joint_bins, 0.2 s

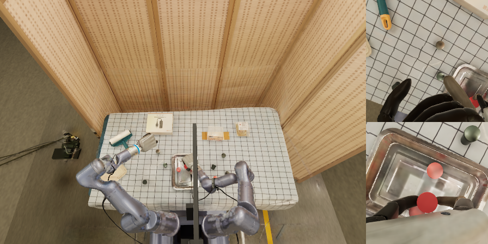R joints 64 -103 20 -97 -14 63 -66, 362 28 58, -16 30 -94, 89 46 -1, 23, tips -1 97 113, -16 119 140, -25 79 102, -36 78 79, -53 79 71. L joints -71 -39 22 -100 95 56 28, 441 263 260, 8 4 -100, 47 -88 0, 42, tips 36 90 119, 61 124 135, 54 76 86, 61 79 67, 72 81 52. Camera -83 13 1416, 50 3 -86, 3 -100 -2

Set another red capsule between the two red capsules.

129 126 127 132 126 122 128 16 128 128 128 128 128 128 128 128 128 128 128 128 128 128 128 128 128 128 128 128 128 128 121 128 128 128 128 128 128 128 128 128 128 128 128 128 128 128
